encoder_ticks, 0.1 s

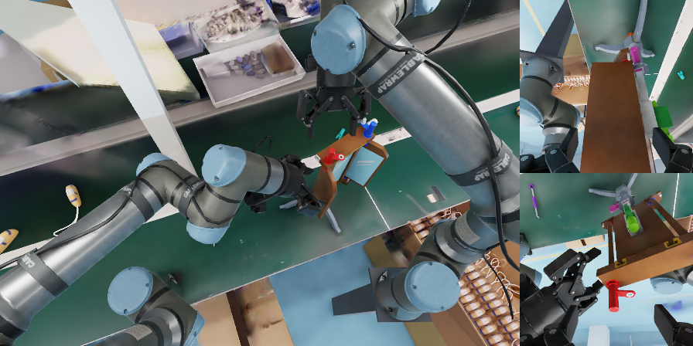R joints -42 -96 -62 -138 114 36, 281 -111 481, -55 -3 -84, 10 -99 -3, 87. L joints -127 -71 -124 -38 63 210, 220 -95 347, 17 -67 -72, 97 25 0, 88. Camera -80 39 1008, 46 1 -89, -1 -100 -2
1570,957,1345,479,3347,2462,87,607,1243,638,1619,2762,4434,88

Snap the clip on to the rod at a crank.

1570,956,1348,477,3347,2462,88,608,1245,639,1617,2762,4435,88
